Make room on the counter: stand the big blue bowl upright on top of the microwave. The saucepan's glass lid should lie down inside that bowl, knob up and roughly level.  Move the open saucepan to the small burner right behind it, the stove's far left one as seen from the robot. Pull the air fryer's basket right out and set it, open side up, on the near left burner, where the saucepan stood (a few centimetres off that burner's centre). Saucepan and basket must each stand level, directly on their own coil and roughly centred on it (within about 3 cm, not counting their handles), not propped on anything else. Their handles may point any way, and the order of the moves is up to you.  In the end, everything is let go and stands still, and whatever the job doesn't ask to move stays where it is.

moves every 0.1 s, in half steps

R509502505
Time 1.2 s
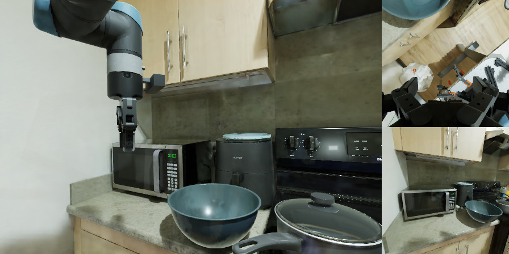C500 R463512352499600498542498409085

R538506518505498497500
R580512537511496494500
R635520554516494491500
R689530565523494486500
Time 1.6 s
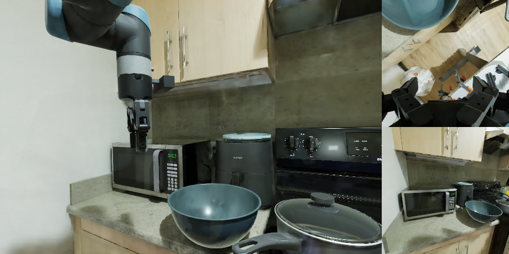C500 R471513356502600502543501410085

R740538565527492482500
R701532548523492483500
R730538537523492478500
R756544517523490472500
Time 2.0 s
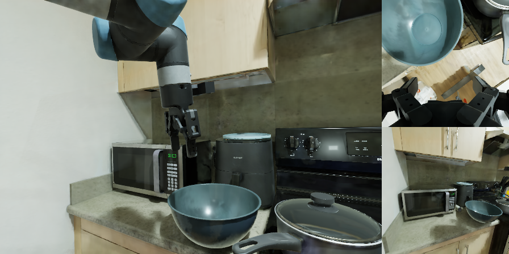C500 R497517363509599512546507412085

R707536508517492478500
R736542491517490472500
R750546469515490468500
R702538469513492474500
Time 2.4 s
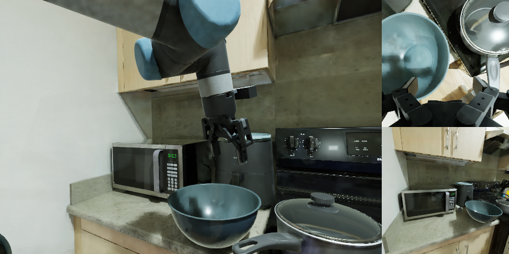C500 R526521363520596520551508414085

R714542450511492470500
R710544436508492467500
R707546425505492467500
R684542423504492469500
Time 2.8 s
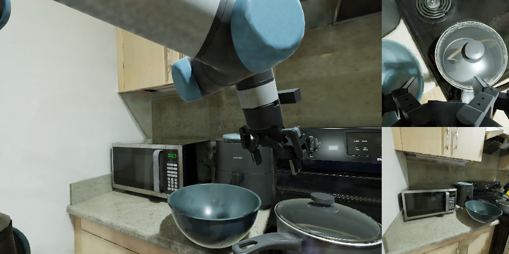C500 R551526357531592525554504416085

R642534434503494476500
R594524452501496484500
R555516471500498492500
R527510484
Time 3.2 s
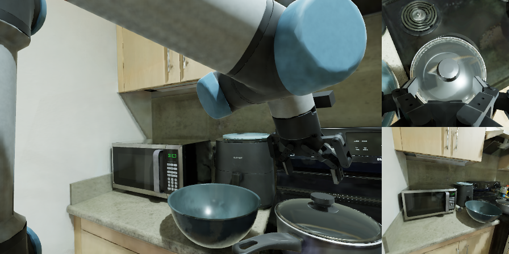C500 R564529350538589526556500417085

R512508492
R507506495
R503504497
R501504499
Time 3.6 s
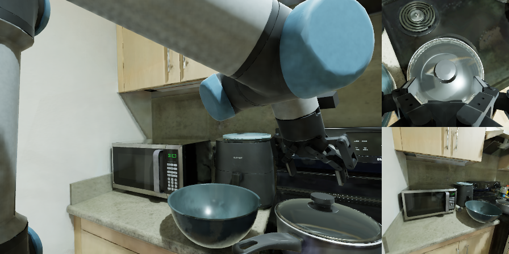C500 R566530350539588526556500417085

hold
hold
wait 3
R506508503500500500477
R509514505500500500477
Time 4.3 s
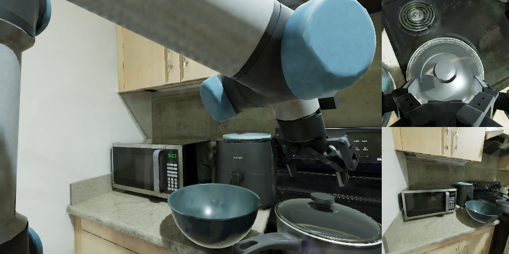C500 R566530350539589526556500417085

R515522508500500500477
R518526510
R519530512500500500486
R519530512
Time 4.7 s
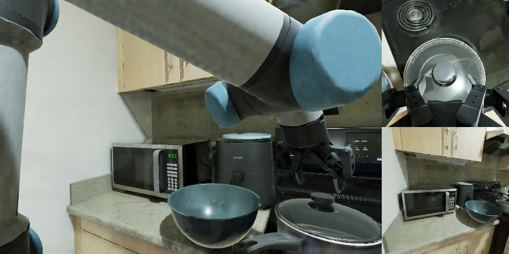C500 R568533350539589526556500417062

R521532513
R521532513
R521532513
R521532513
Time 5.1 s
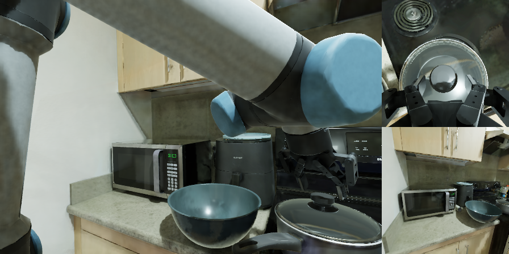C500 R570537352539589526556500417062

R519528512
R515524511
R512516508500500500460
R506510505500500500460
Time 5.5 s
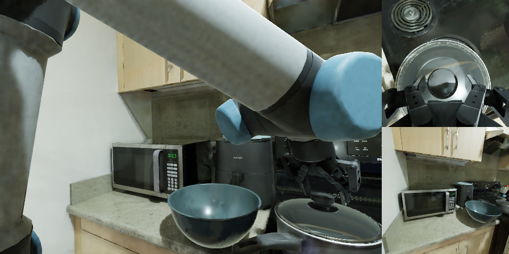C500 R572540353538589526556500417062

R503504505500500500460
R502502504
R500500503500500500460
R500500503500500500460
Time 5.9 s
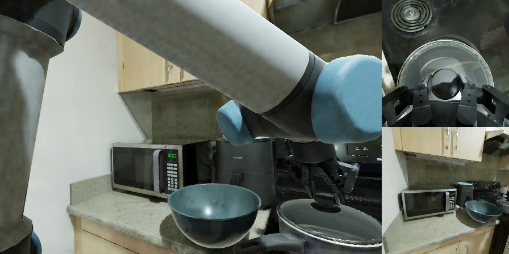C500 R573541353538589526556500417041

R499500501500500500460
R499500501500500500460
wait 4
R497478503
R496456504
R476432521
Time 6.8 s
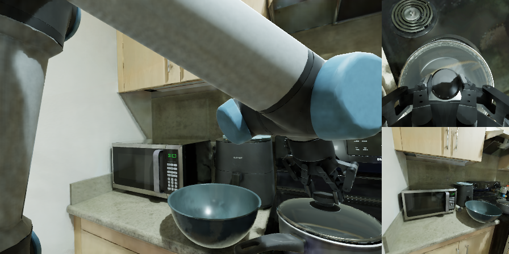C500 R572539353538589526556500417041

R458412538
R438404554
R423400568
R413402576
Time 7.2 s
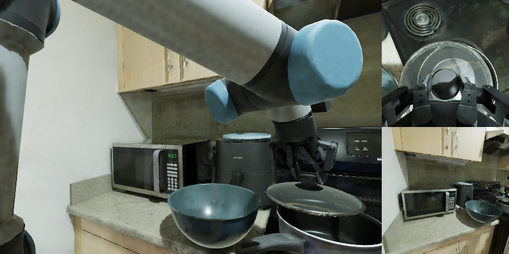C500 R566529359538589526556500417041

R409402580
R428424562
R451446542
R472466523
